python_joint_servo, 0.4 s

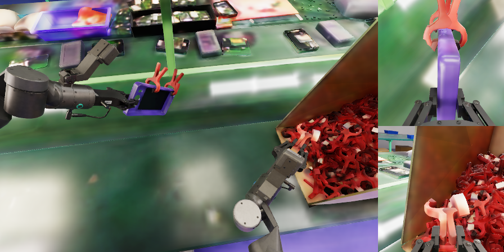R joints -33 41 3 -109 32 -11 -64, 345 -568 196, 62 -79 3, -78 -61 15, 19. L joints -70 19 71 -84 -83 52 16, 540 -101 238, 44 -56 -70, -76 -65 4, 22. Camera 155 -225 688, 51 -7 -86, -13 -99 0
right.servo_j([-0.579, 0.718, 0.054, -1.896, 0.552, -0.191, -1.109])
right.gripper.move(0.019)
left.servo_j([-1.218, 0.339, 1.241, -1.459, -1.451, 0.900, 0.271])
left.gripper.move(0.022)

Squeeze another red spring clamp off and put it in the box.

right.servo_j([-0.346, 0.613, 0.268, -1.691, 0.635, -0.078, -1.125])
right.gripper.move(0.000)
left.servo_j([-1.494, 0.381, 1.618, -1.474, -0.877, 0.660, -0.282])
left.gripper.move(0.000)
